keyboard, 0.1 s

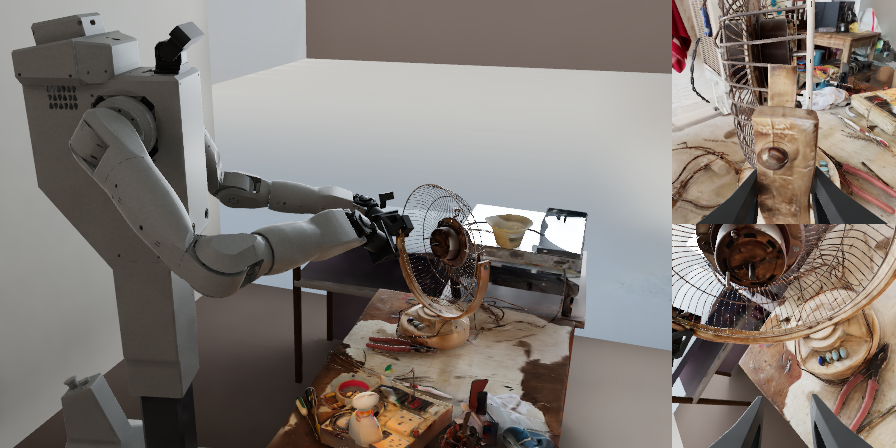R 155 694 1685, 55 56 63, 30 57 -77, 29. L 203 758 1997, 52 12 -84, -85 1 -53, 31. Base. Head 5 46. Camera 1019, 0 34 94, 100 0 0

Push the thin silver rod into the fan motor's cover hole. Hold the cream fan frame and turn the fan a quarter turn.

R> a5 f1 s13 l1 L> a7 s4 q2 x31
